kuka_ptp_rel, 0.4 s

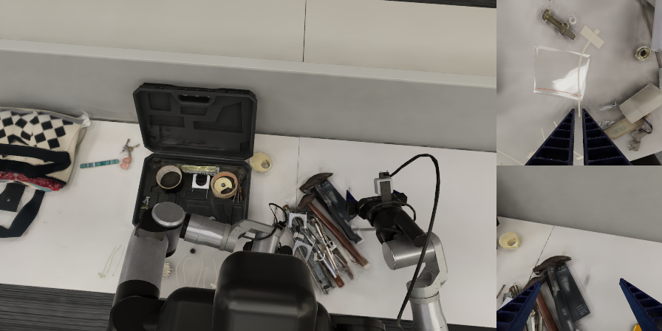R joints 2 -48 -12 -126 -52 61 -85, 427 -319 204, 75 22 -62, 26 -97 -3, 103. L joints -67 18 -84 -99 55 81 19, 219 -32 14, 5 -2 -100, -48 -88 -1, 12. Camera 49 2 1355, 35 2 -94, 8 -100 1

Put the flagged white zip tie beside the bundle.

L: PTP_REL {A1 0.06, A2 -0.11, A3 -0.05, A4 0.15, A5 -0.11, A6 -0.09, A7 0.16}
